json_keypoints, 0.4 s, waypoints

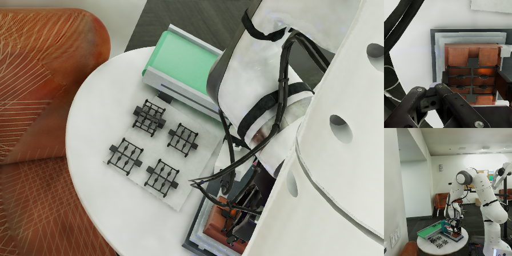R 292 -285 66, 0 0 -100, 78 -63 0, 62. Camera 0 197 702, 52 -50 -69, -30 -86 40
{"arm": {"points": [291.9, -285.3, 186.3, 260.5, -259.3, 66.2, 324.4, -310.7, 66.4]}}

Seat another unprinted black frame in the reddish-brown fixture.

{"arm": {"points": [292.6, -286.1, 184.5, 276.5, -273.1, 64.5, 308.8, -299.1, 64.5]}}
